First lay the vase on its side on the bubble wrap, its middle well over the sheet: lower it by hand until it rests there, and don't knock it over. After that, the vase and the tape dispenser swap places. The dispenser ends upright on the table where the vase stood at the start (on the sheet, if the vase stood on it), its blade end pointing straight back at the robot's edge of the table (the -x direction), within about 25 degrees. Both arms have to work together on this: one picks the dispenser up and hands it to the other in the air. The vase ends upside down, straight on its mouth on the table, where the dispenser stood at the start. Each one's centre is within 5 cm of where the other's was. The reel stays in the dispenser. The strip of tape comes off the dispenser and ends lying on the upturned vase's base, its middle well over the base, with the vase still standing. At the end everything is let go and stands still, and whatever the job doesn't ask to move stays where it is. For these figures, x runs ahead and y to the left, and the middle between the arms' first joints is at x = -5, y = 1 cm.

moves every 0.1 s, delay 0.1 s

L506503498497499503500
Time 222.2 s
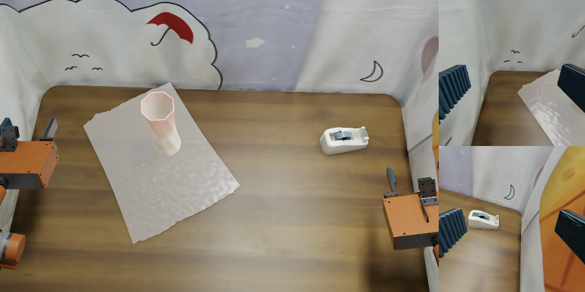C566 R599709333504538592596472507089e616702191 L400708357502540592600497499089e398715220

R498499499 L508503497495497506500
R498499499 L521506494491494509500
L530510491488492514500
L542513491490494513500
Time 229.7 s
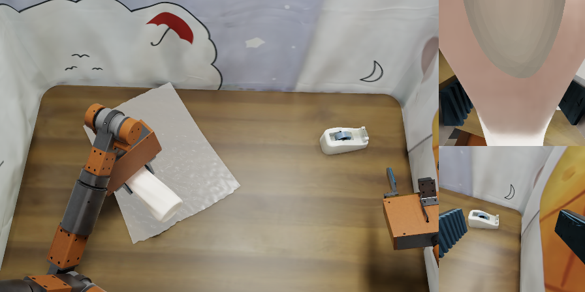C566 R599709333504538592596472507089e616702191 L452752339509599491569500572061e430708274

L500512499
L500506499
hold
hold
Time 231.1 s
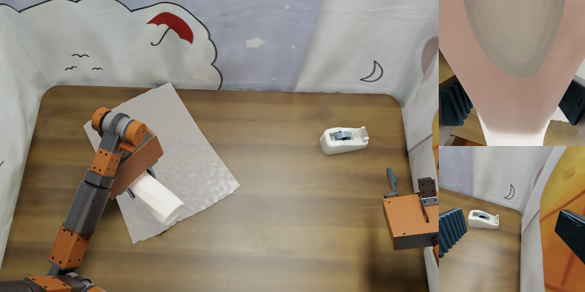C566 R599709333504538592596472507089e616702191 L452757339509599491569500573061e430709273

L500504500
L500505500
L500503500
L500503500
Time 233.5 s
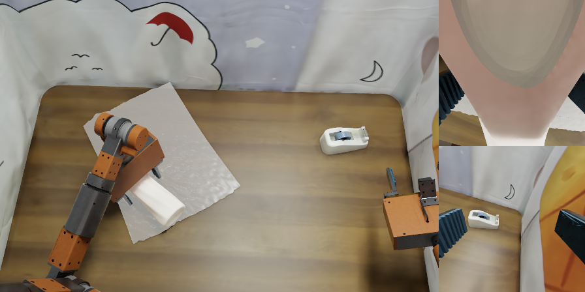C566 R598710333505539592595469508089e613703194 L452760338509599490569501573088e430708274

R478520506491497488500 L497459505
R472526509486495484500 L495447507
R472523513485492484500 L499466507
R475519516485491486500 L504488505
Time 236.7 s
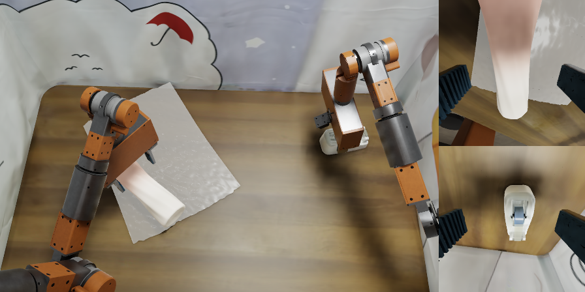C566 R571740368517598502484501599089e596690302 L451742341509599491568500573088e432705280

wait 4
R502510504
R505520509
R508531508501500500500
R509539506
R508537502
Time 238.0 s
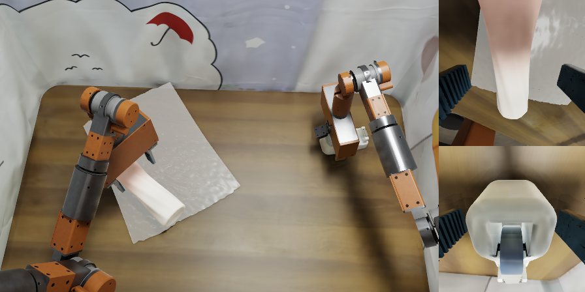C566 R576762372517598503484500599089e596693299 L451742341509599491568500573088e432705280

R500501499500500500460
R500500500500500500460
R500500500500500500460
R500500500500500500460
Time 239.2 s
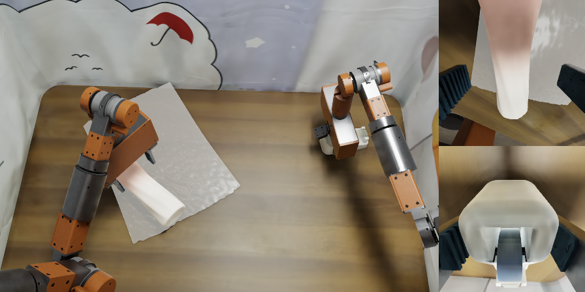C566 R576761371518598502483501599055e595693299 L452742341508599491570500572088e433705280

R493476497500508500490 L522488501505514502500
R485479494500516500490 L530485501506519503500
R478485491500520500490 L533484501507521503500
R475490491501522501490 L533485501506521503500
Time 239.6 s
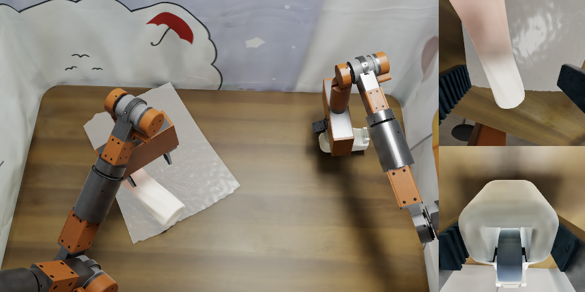C566 R571752369518598499504501600055e591692301 L464736341504600498586498550088e435703282

R475493490501523501490 L532487500506521502500
R474493489500523500490 L533488500507521502500
R474493490500522500490 L533489499506521502500
R473493490500523501490 L534490498506522502500
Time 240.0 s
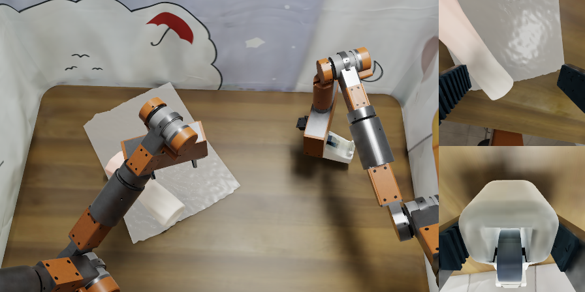C566 R560749365517598493539500592055e582692301 L478730341501600507598498521088e438701284

R473494490500523501490 L533491498507521501500
R474495491500523500490 L533492497506521501500e500495509
R474495491500523500490 L532494497506521501500e501494509
R474495492500523501490 L532494498507521501500
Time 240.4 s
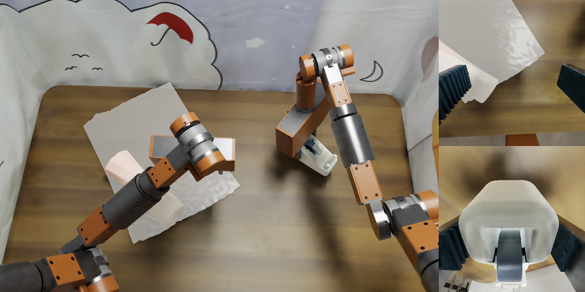C566 R549747361513598487569500572055e572690301 L493727339505599516599498487088e440699287

R473495492500523501490 L528496496505519500500
R472496491500523500490 L525497496504517500500
R473497492500522500490 L517498498503511500500
R474497493500523500490 L509499499502506500500e507501494
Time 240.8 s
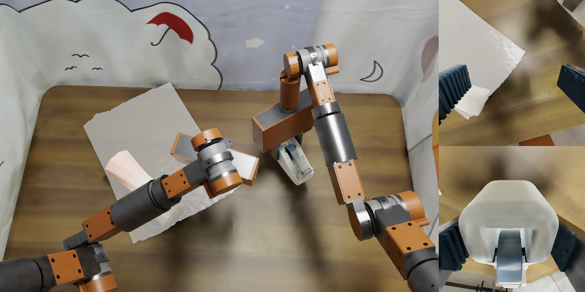C566 R538745358508598484590499543055e564689301 L503725338509597522593499464088e441698289

R473498493500523501490 L504499499e508502492
R472498494500523501490 L502500499
R472499494500523500490
R472499494500523500490
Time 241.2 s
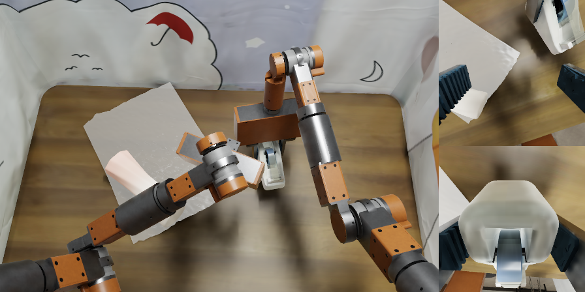C566 R526744356502598482600499508055e556687299 L504725337510597522592500461088e443698287

R471500495499523501490
R472501495499523501490 Le505501494
R474500496500520500490 Le506502493
R477501497500517500490
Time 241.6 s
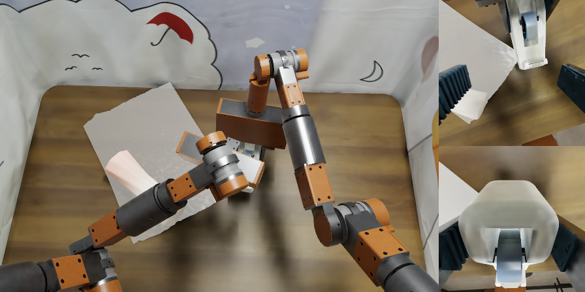C566 R515745354496598482597499474055e549685297 L505725338510597523592500461088e443698287

R485501498500512500490
R491500499500506500490
R496500499
R499500500
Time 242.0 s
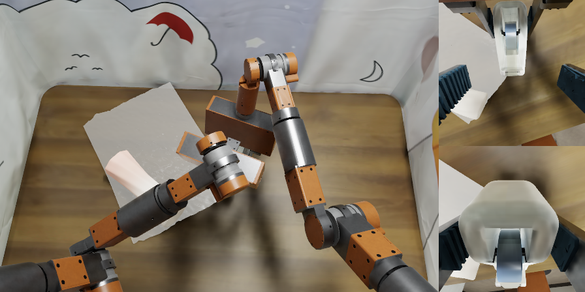C566 R510745354494598483593499463055e546684296 L505725337510597522592500461088e444698286

hold
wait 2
L500508502
L500516503
L500528505500498500500
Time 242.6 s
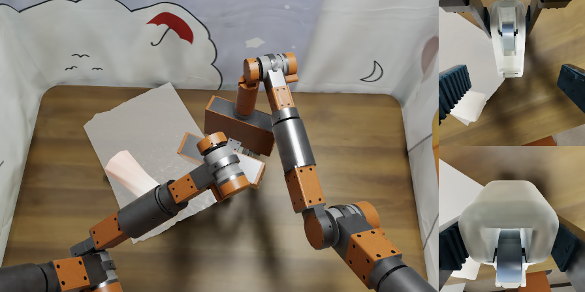C566 R510745354494598483593499463055e546684296 L505728338510597522592499461088e443699285

L501537508
L500537507
L499533506500499501500e500506488
L499522504e504504489
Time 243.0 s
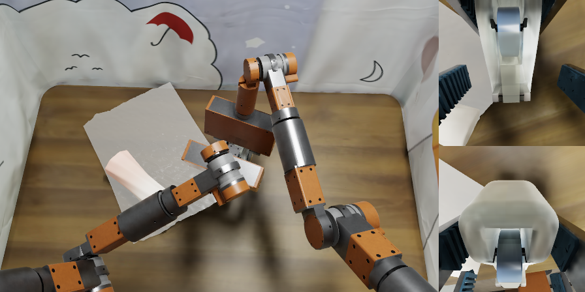C566 R510745354494598483593499463055e546684296 L505743342509597523593500463088e440701283

L501513501
L501505501500499500460
L500501500500499500460
L500500500500500500460
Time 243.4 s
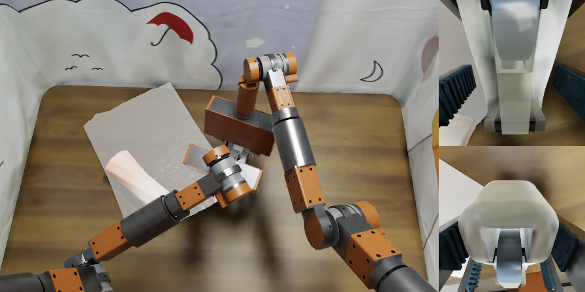C566 R510745354494598483593499463055e546684296 L506747342509597523593500464066e441702280

L500500500500500500460
L500500500500500500460
L500500500500500500460
L500500500500500500460
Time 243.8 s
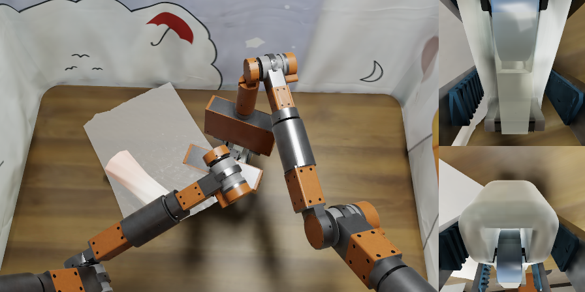C566 R510745354494598483593499463055e546684296 L506747342509597523593500464054e441702280

hold
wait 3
R500500500500500500534
R500500500500500500534
R500500500500500500529
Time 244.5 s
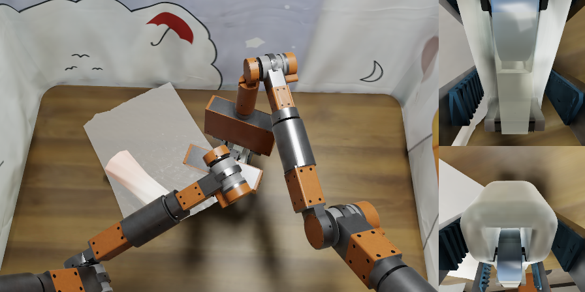C566 R510745354494598483593499463071e546684296 L505747341508597522593500464054e441702280

R500500500500500500517
R499500500500500500505
hold
hold
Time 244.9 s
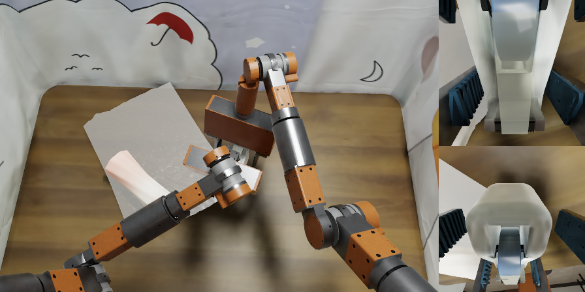C566 R510745354494598483593499463088e545684297 L505747341508597522593500464054e441702280

hold
R501490501
R501479503
R502462508
R502449510
R508460516
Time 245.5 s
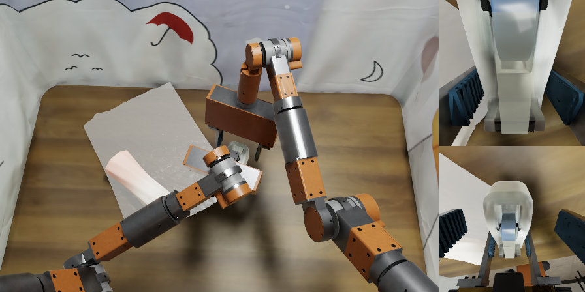C566 R511730356494598482593499463088e546680300 L505747341508597522593500464054e441702280

R514475521
R514487517
R511495512
R505499505 L489501506500496500490e499502496
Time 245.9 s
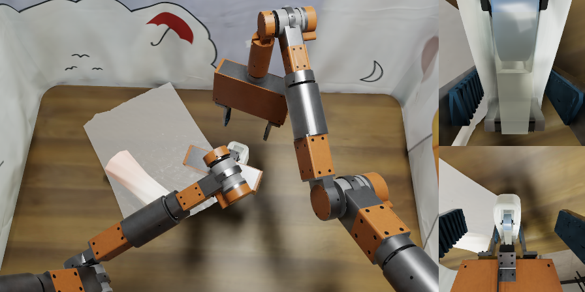C566 R516723362494598483593499463088e547674306 L505747341508597522593500464054e440703280

L478502512500493500490e495503497
L461505521500487500490
L448507529500481500490
L442509532500478500490
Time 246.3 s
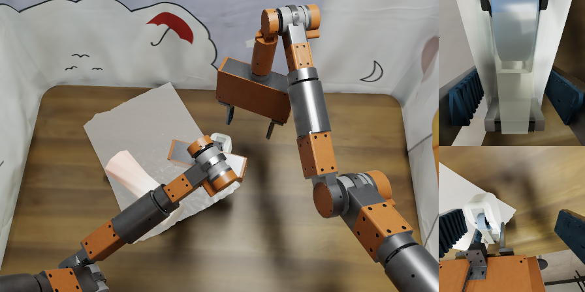C566 R517723363494598483593499462088e548674307 L490749350504597523598500483054e436704281

L443510531500478500490
L453513525500481501490
L463515520499484501490
L482513510499492500490
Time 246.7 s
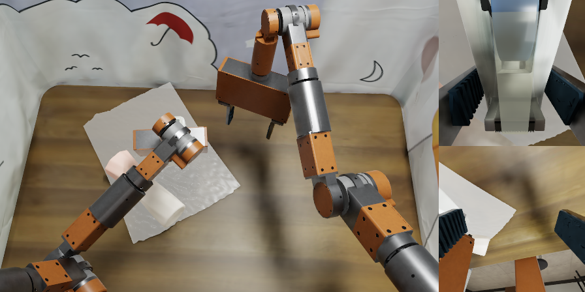C566 R517723363494598483593499462088e548674307 L470755362496597523599501512054e430705283

L496511502
L500507500
L500502500
hold
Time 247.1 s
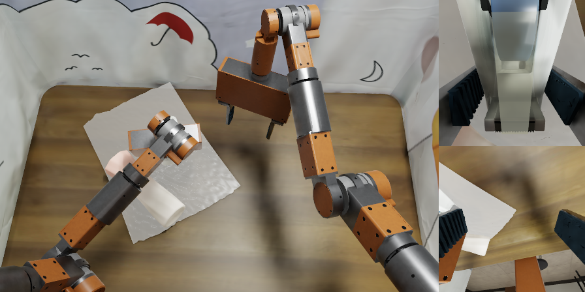C566 R517723363494598483593499462088e548674307 L469758363496597523599501514054e429705283

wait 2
L500502500
L500504500
L500504499
L500503499
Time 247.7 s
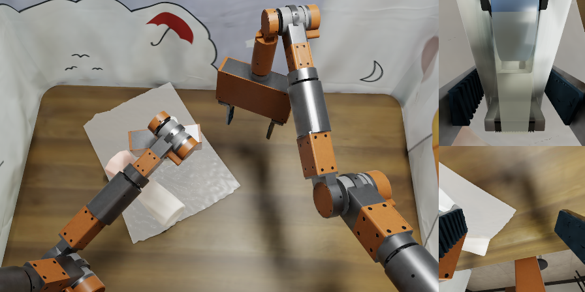C566 R517723363494598483593499462088e548674307 L469759363496597523599501514054e429705283

L499503500
L499504500
L500505500
L500503500
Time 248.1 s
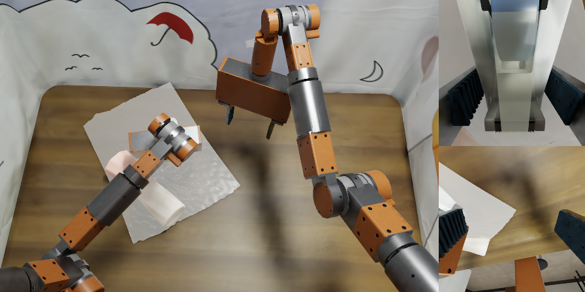C566 R517723363494598483593499462088e548674307 L469760363496597523599501514054e429705283

L500503500
L500504500
L500504500
L499503500
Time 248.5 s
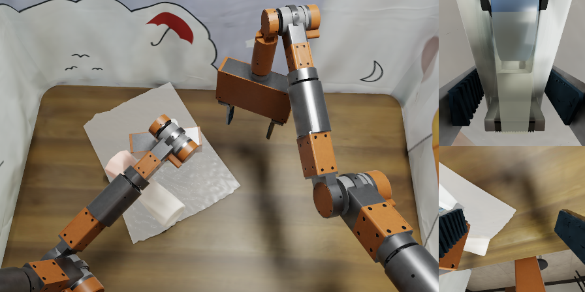C566 R517723363494598483593499462088e548674307 L469762363496597523599501514054e429705283

L499503500
L500504500
L500505500
L500504500
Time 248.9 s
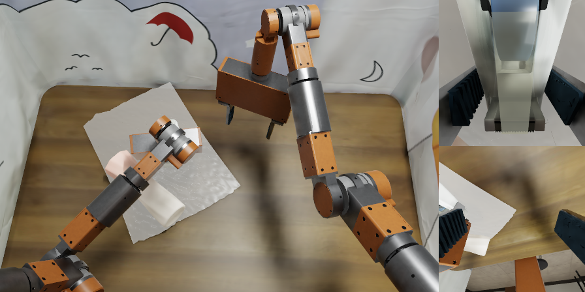C566 R517723363494598483593499462088e548674307 L469763364497597523599500514054e429705282

L500500500
L500500500
hold
hold
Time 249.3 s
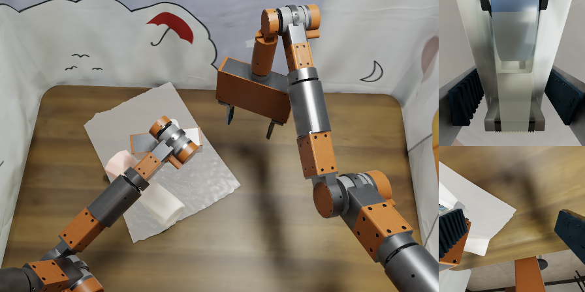C566 R517723363494598483593499462088e548674307 L469763364496597523599500514054e429705282

hold
hold
L500500500500500500536
L500500500500500500536
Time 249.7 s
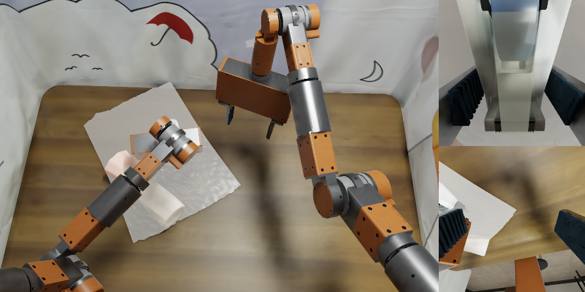C566 R517723363494598483593499462088e548674307 L469763364496597523599500514058e429705283

L500500500500500500530
L500500500500500500518
L500500500500500500505
hold
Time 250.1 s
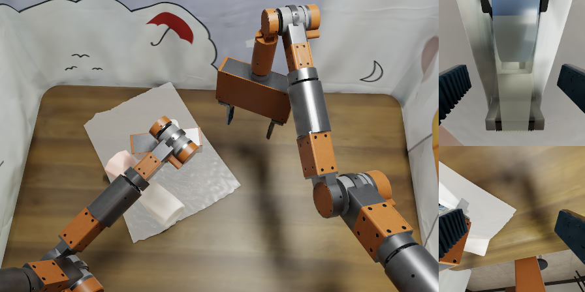C566 R517723363494598483593499462088e548674307 L469763364496597523599500514088e429705282

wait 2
L501490497
L501480495
L501464491
L501451488
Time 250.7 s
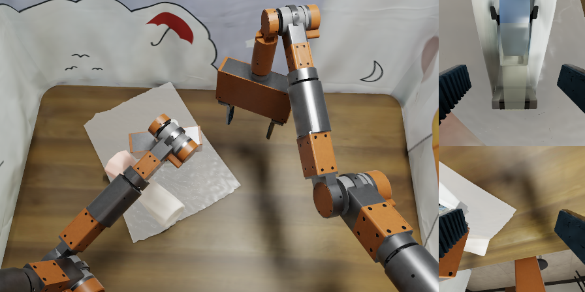C566 R517723363494598483593499462088e548675306 L469754361496597523599501514088e429705282

R495502496502497502500 L490459483
R490504492503493504500 L478469479
R481509485506488507500 L465481474
R474512479508484509500 L457489471
